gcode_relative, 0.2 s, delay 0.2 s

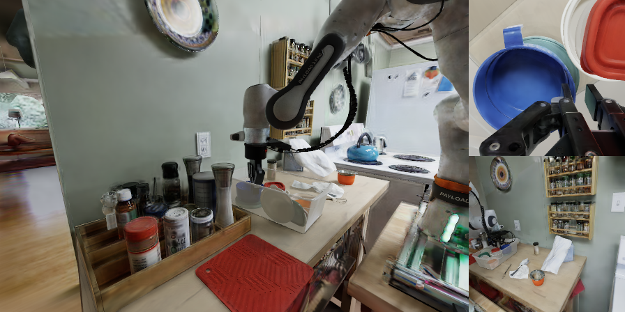R 466 299 73, 1 1 -100, -86 51 0, 22. Camera 32 756 326, 75 -63 -20, -64 -76 -1

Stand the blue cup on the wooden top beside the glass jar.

G91 G1 X0.3 Y0.5 Z0.4 A0.0 B0.0 C0.0 S21.5
